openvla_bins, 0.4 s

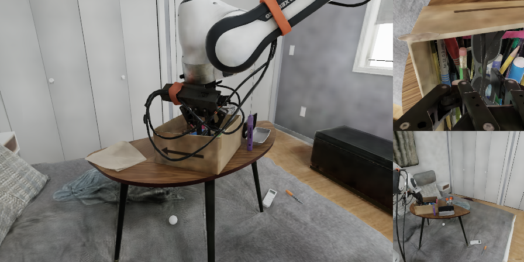R 25 10 678, 8 83 55, -89 -18 41, 32. Camera 304, -3 -95 -31

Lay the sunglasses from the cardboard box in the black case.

128 127 128 128 128 128 94
